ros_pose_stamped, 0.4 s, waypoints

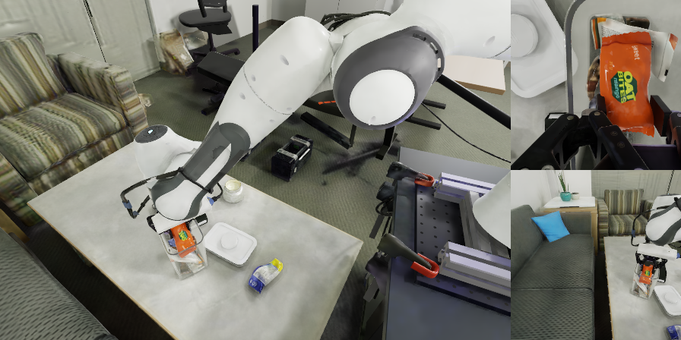R 703 139 118, 1 0 -100, 58 81 0, 46. Camera 307 484 777, 30 -68 -66, -91 -41 0
pose: {position: {x: 0.7031, y: 0.1389, z: 0.1181}, orientation: {x: 0.305, y: 0.952, z: 0.000, w: 0.006}}
gripper: {position: 0.0465}

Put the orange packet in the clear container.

pose: {position: {x: 0.7052, y: 0.1375, z: 0.1171}, orientation: {x: 0.306, y: 0.952, z: -0.001, w: 0.002}}
gripper: {position: 0.0526}
